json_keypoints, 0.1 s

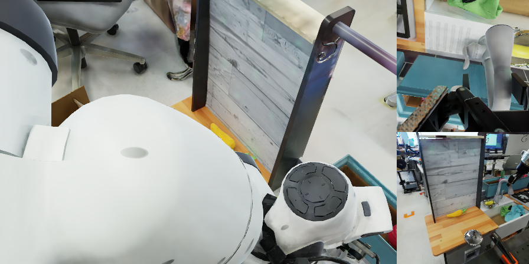R 628 -236 190, 41 2 -91, -22 97 -7, 50. Camera 260 -361 884, 33 52 -78, 84 -54 0
{"arm": {"points": [578.6, -238.7, 299.7, 635.8, -269.8, 193.0, 620.5, -201.8, 187.9]}}

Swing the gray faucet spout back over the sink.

{"arm": {"points": [587.9, -250.9, 297.4, 647.9, -280.0, 191.6, 624.3, -214.3, 183.5]}}
